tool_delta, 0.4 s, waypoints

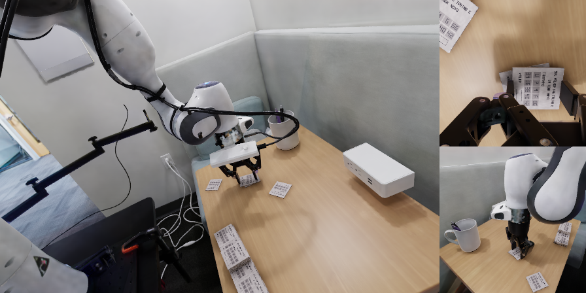R -95 490 592, 0 100 0, -100 0 5, 54. Camera 503, -19 49 85, 93 37 0

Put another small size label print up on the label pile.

R520504457500500524484
